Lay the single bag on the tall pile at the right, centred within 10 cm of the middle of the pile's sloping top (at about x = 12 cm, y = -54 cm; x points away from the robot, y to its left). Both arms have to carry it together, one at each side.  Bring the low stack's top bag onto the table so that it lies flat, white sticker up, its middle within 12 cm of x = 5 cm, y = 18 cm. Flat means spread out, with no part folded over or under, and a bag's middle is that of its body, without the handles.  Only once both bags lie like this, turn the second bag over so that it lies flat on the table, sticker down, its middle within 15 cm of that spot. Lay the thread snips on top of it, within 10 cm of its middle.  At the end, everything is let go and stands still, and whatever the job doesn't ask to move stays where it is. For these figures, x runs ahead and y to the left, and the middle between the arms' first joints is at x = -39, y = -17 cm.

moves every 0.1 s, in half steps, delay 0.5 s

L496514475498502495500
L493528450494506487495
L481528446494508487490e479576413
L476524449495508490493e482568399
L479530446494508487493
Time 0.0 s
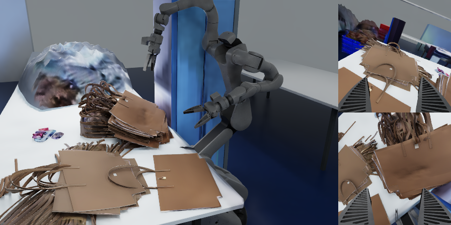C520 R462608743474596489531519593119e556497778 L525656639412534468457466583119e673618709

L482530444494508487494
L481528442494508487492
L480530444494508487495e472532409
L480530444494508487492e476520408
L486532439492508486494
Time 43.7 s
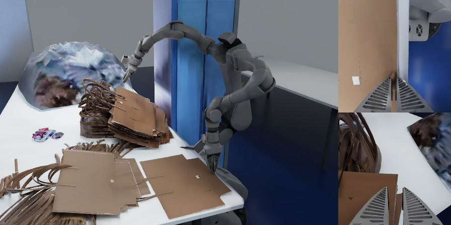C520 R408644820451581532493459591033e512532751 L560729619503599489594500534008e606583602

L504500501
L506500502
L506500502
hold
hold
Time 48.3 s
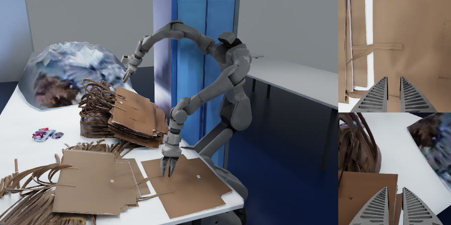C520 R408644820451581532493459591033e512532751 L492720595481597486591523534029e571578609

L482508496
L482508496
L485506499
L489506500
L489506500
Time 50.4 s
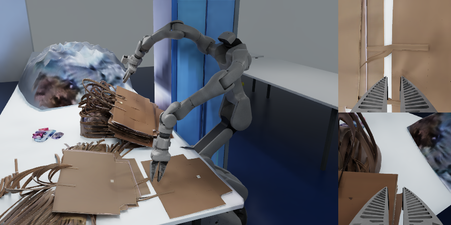C520 R408644820451581532493459591033e512532751 L479724590480597487591524534029e560586616

L494508500
L496508499
L497510497
L494512498
L494508498
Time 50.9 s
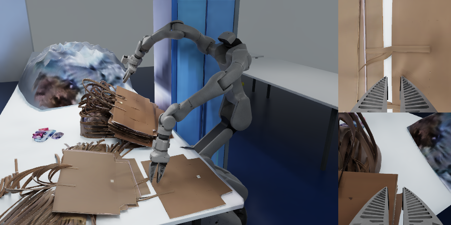C520 R408644820451581532493459591033e512532751 L478727590480597487592523533029e558587617

L496506499
L496504499
L496504499
L500500500
hold
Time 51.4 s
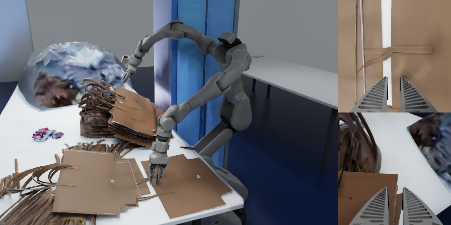C520 R408644820451581532493459591033e512532751 L477729590481597487592523532029e557589619

hold
hold
L499502497500500500489
L499504497500500500489
L499504497500500500488
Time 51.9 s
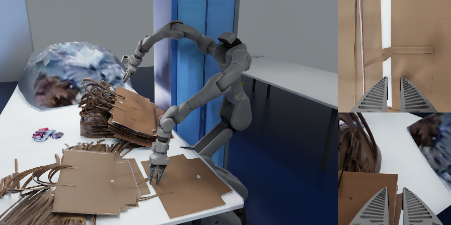C520 R408644820451581532493459591033e512532751 L477730591480597487592523532029e556590619

L500504500500500500494
L500502500500500500486
L500502500500500500489
L502502501500500500493
L502502501500500500493
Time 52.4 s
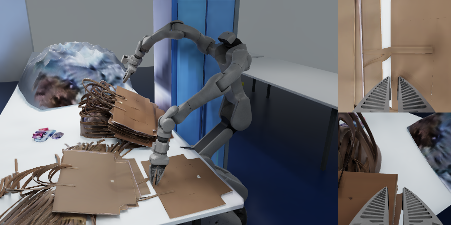C520 R408644820451581532493459591033e512532751 L477730591480597487592523532016e556590619

L500502500500500500493
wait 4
L497452497
L491404495499500502493
L484376486498498506493
L483374481496498505493
L482372479496498505493
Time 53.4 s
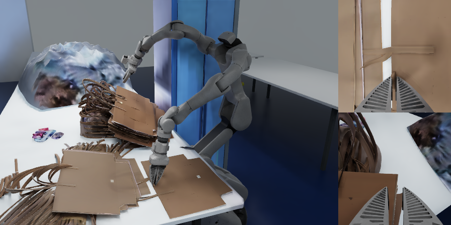C520 R408644820451581532493459591033e512532751 L477730590480597487592523532008e557589619

L482372480495498507493e545448476
L482372480495498507493e544456478
L489378483498496506493
L488378485498496506493
L483372483496498505493
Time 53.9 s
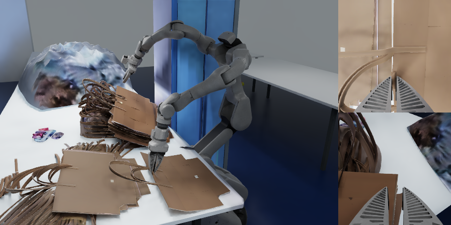C520 R408644820451581532493459591033e512532751 L476708591479597488592524532008e563577613

L495372490
L508372496
L523374502500498500493
L530376505
L502376494
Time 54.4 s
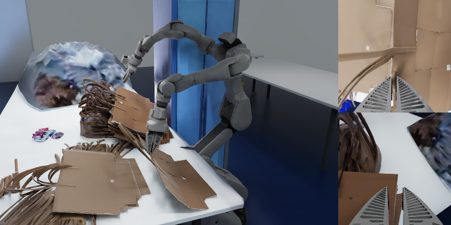C520 R408644820451581532493459591033e512532751 L473679589476596486590527533008e573565609

L472376483495500507493
L439388473493500512493
L422400469493500514493e460454534
L424430470494500511493e452460538
L424442476496502511493
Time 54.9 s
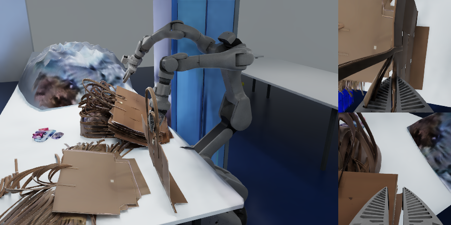C520 R408644820451581532493459591033e512532751 L478650590477596487590526534008e580553609

L454500487497502508493
L482548496
L513568505501500498493e505510493
L531564509501498496493e516504491
L538542514501498496493
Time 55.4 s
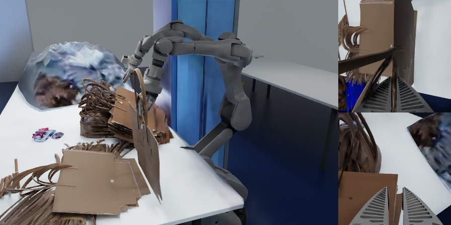C520 R408644820451581532493459591033e512532751 L464628583470594483588534533008e574545614

L545540517502498494493
L555532518503498492493
L561520518503498492493
L565512520503498492493
L566510518502500494493e544486491
